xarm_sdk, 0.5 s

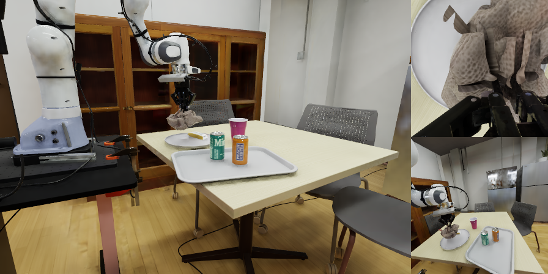R 495 128 157, 7 1 -100, -63 78 -4, 14. Camera 118 -954 317, 40 88 -25, 91 -41 0
arm.set_servo_cartesian([495.1, 127.6, 157.5, -177.9, 3.7, -140.7])
arm.set_gripper_position(132)

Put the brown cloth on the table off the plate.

arm.set_servo_cartesian([590.1, 210.9, 193.5, -173.1, 9.6, -127.5])
arm.set_gripper_position(0)
